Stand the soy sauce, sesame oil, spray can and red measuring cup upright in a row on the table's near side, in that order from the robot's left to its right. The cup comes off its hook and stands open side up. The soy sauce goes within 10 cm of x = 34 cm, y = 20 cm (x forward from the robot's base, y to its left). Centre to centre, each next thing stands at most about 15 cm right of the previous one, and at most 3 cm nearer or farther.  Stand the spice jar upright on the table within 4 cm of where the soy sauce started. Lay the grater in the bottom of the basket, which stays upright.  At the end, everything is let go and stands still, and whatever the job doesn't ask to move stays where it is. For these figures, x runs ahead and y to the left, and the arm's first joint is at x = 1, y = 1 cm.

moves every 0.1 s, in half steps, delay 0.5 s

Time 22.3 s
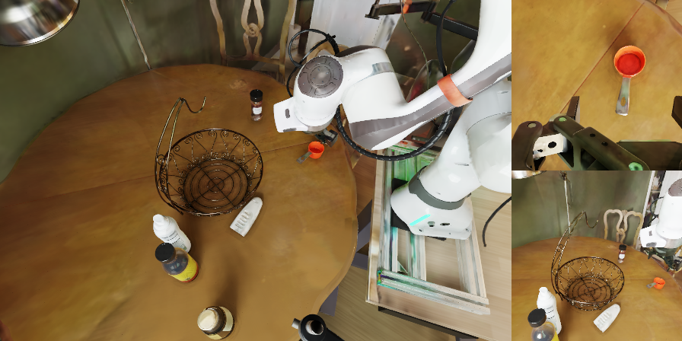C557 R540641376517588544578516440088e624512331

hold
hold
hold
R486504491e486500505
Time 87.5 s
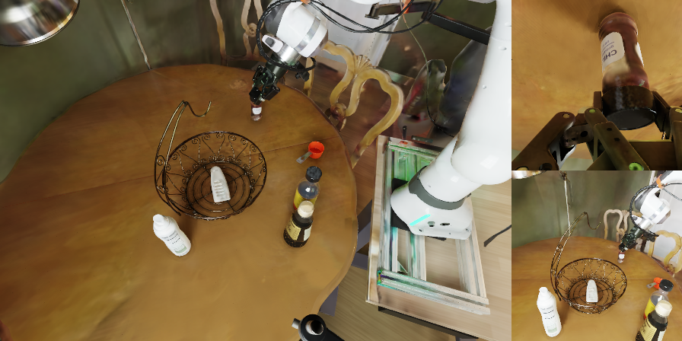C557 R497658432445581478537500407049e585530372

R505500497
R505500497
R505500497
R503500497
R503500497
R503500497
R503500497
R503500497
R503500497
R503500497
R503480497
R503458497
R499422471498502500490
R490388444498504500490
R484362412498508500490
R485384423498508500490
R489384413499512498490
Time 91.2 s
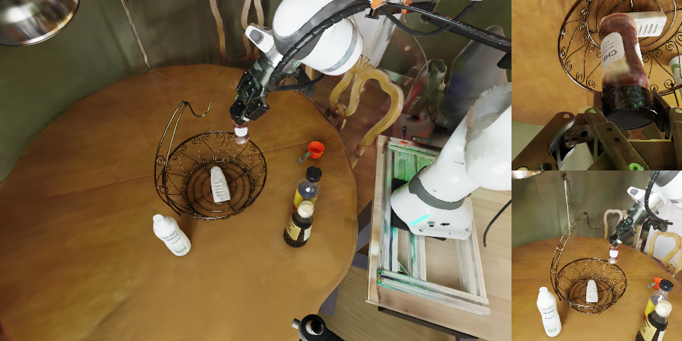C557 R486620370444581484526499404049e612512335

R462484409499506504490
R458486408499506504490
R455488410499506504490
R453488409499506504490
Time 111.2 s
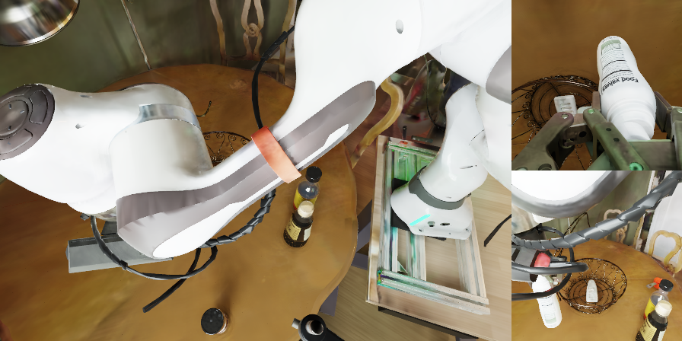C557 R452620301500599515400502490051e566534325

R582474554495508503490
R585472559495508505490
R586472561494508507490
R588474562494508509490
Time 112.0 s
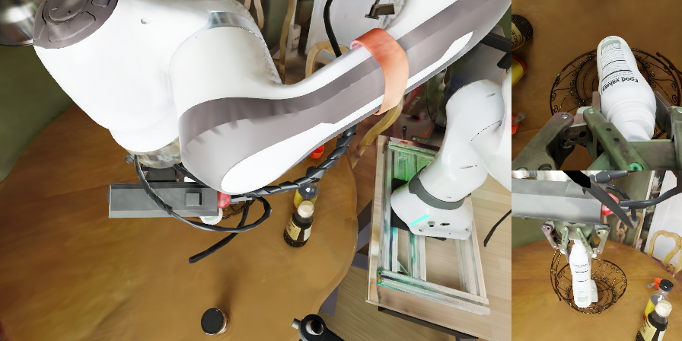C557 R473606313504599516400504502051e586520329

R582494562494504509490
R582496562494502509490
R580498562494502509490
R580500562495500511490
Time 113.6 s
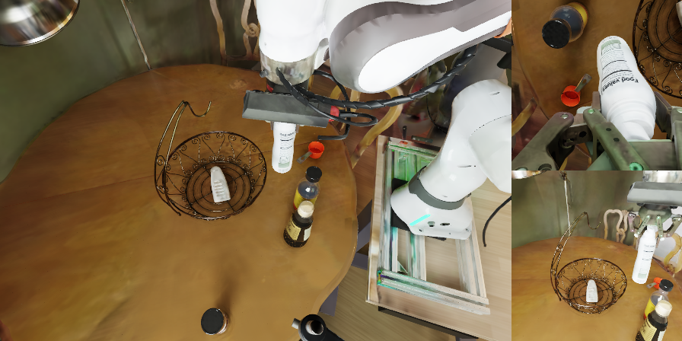C557 R517607350508599514402505521051e629512335

R558572526504500511490
R553576521504502509490
R550578516504502509490
R545576517504504509490
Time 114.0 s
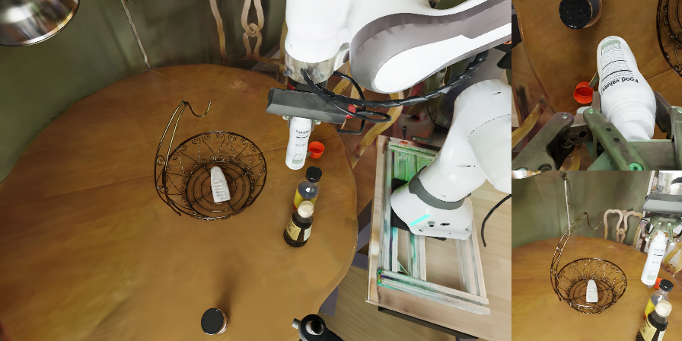C557 R528613357508599512403505525051e637514335

R531556516506502512490
R524550514506502512490
R518544512506502512490
R514540511506502510490
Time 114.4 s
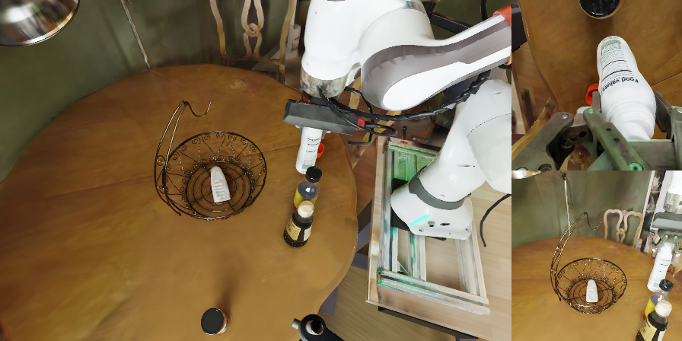C557 R537624359509599511404505528051e641515333

R511536513506502510490
R506532512506500508490
R499530512506500508490
R497528512506500508490
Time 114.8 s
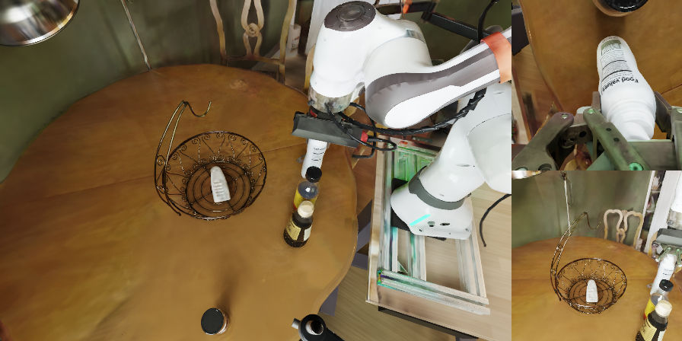C557 R542634360508599511405505529051e641515333

R495526511507500506490
R495526511505500505490
R493526511505498505490
R493522513505498505490
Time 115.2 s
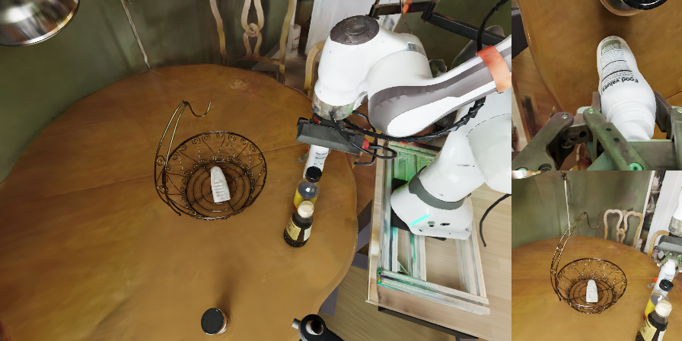C557 R544639360507599511405504531051e641515332

R493516513506498508490
R493510511506498508490
R495506511506498508490
R495504511505500505490
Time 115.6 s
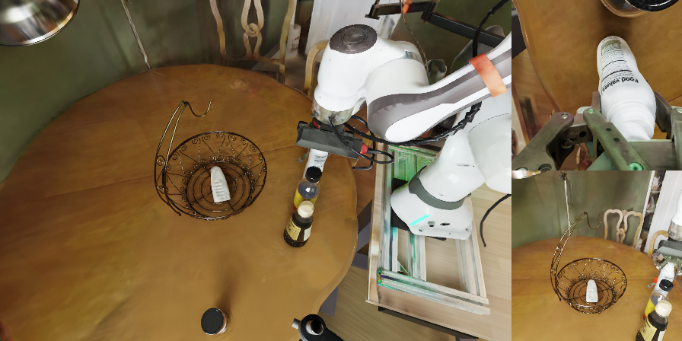C557 R544642360507599511405504531051e639514332

R495504511505500505490
R498502510505500505490
R499502506
hold
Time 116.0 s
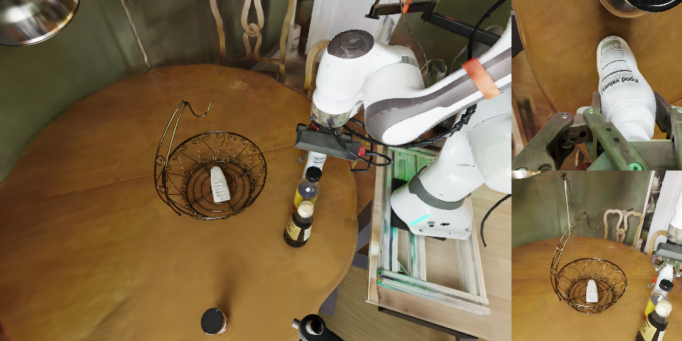C557 R544644360507599511405504531051e637514333

hold
hold
hold
hold
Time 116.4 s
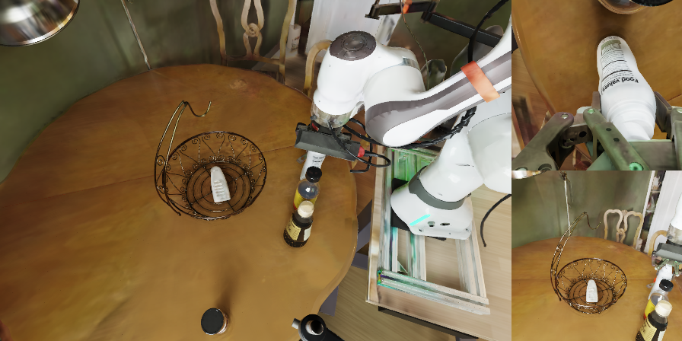C557 R544645361505599513405501531051e637514332

hold
hold
hold
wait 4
R502504499
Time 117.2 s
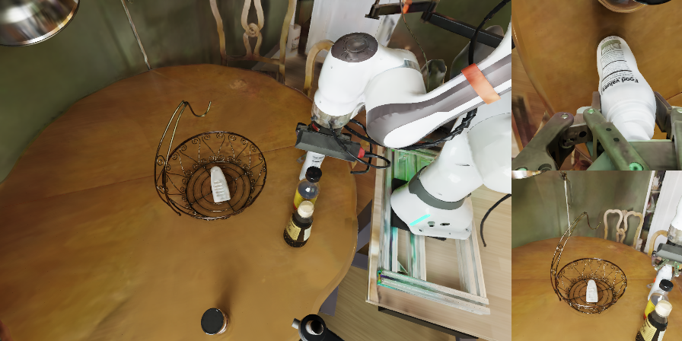C557 R543645362504599513405500531051e637514331

R502508499
R502508499500500500534
R500506500500500500534
R498504500500500500534
R496504499500500500526
R496486499500500500517
R498468500500500500509
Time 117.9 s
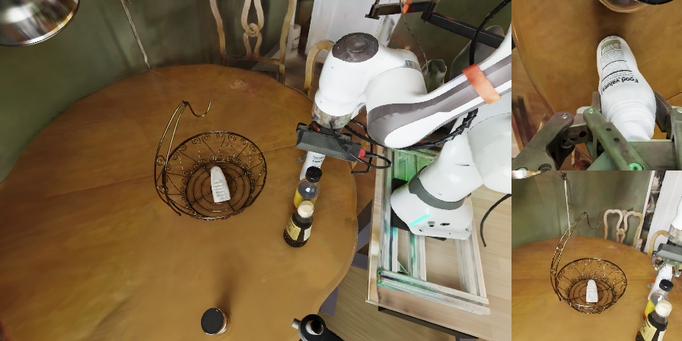C557 R544645362505599513405500531051e637514331

R498438500
R500414498
R501392496
R502380492
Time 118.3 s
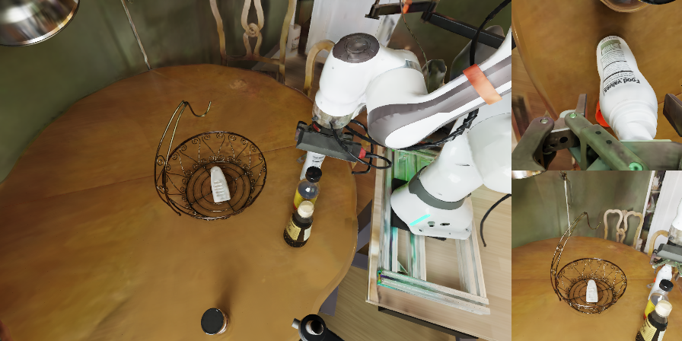C557 R544645362504599514405500531080e638514331

R505380489495496497500
R505384487493494496500
R503420486493494496500
R503456486493494496500
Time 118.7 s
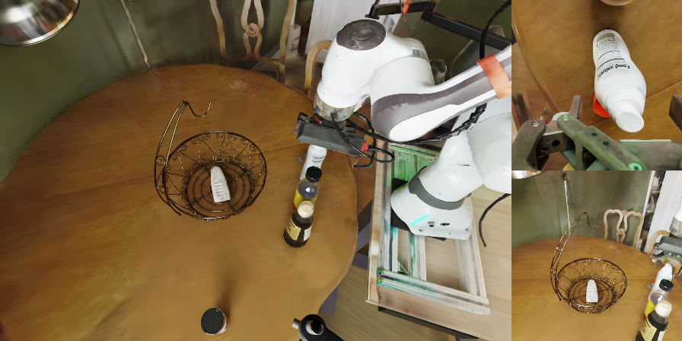C557 R543637363504599515405498532084e643515329

R503486486493494494500
R503500486491494494500
R503502488491494494500
R503502488491496494500
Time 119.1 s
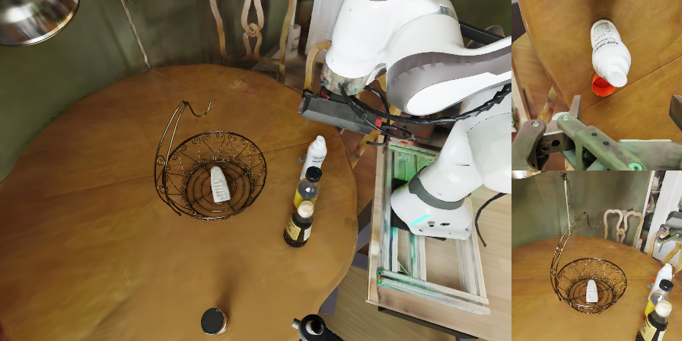C557 R543620363503599517406497533084e653519326

R500500492493496494500
R497500497497498495500
R496500499
hold
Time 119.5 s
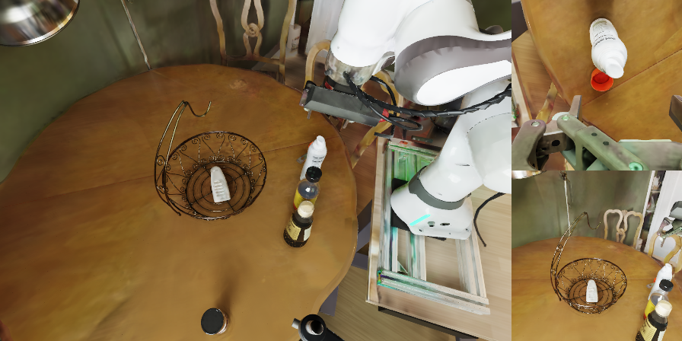C557 R543616363502599516405497532084e655520325

hold
hold
hold
hold
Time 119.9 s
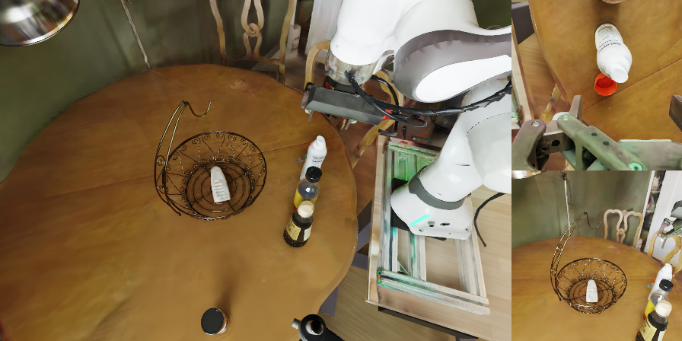C557 R544616361504599514405500530084e655520325

hold
hold
hold
hold
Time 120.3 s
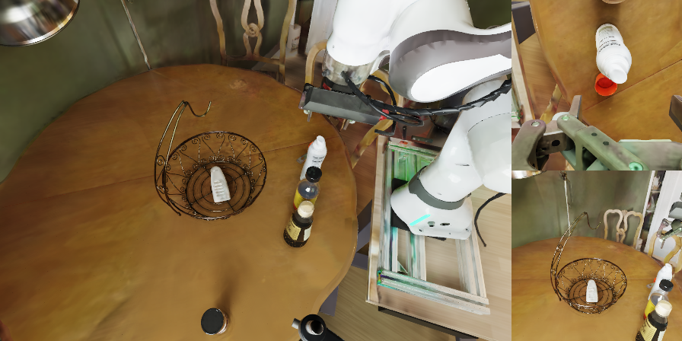C557 R543617362505599513405501530084e653519326

hold
hold
hold
hold
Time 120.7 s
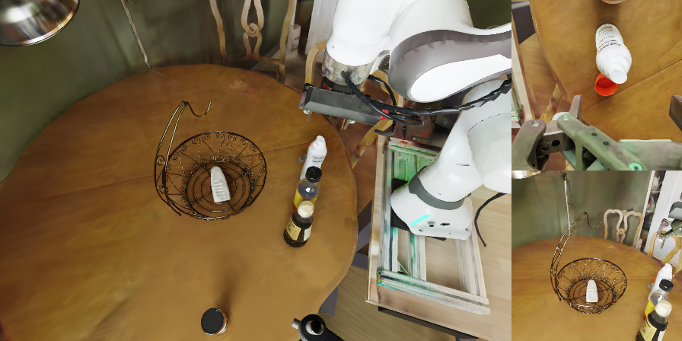C557 R543617362505599513405501530084e653519326

hold
hold
hold
hold
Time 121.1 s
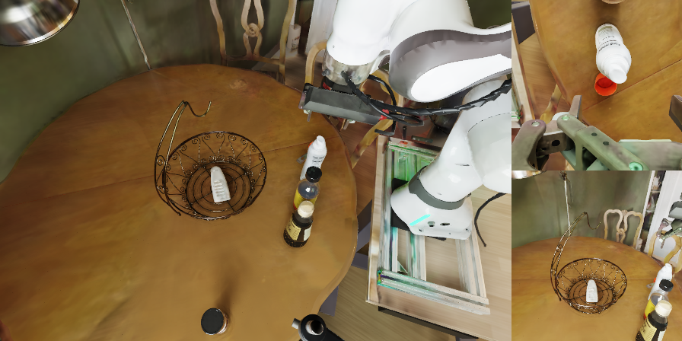C557 R543616362505599514405501530084e653519325

done
